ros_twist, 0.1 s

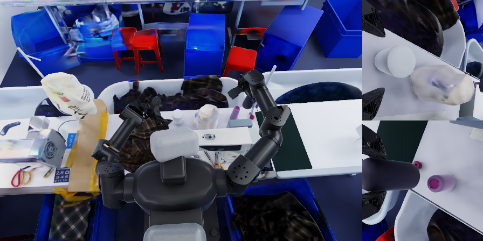R 600 -500 212, 15 -34 -93, 92 39 0, 56. L 566 24 107, 22 -74 -64, -96 -29 0, 91. Camera -188 -27 1308, 51 -1 -86, -5 -100 -2

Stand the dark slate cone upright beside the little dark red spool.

right_twist: {linear: {x: -0.003, y: -0.004, z: -0.020}, angular: {x: -0.04, y: -0.03, z: 0.02}}
right_gripper: {position: 0.045}
left_twist: {linear: {x: 0.000, y: 0.000, z: 0.000}, angular: {x: 0.00, y: 0.00, z: 0.00}}
left_gripper: {position: 0.090}
